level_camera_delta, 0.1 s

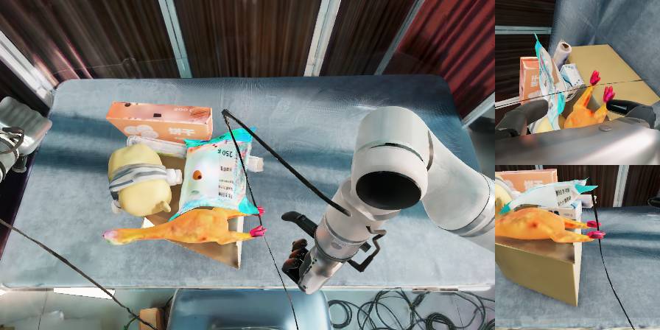R 68 535 147, -42 58 70, 28 82 -50, 63, tips 1 86 127, -8 138 145, -16 79 91, -33 80 78, -49 79 65. L -445 498 303, -44 90 0, 4 2 100, 67, tips -10 84 134, 1 138 151, 11 78 90, 26 80 78, 42 87 67. Camera 856, -2 88 47, 100 2 0

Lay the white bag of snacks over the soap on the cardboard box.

R514496497500500500508t500500500i500499500m500500500r500500500 L500500500500500500506t500501500i500499500
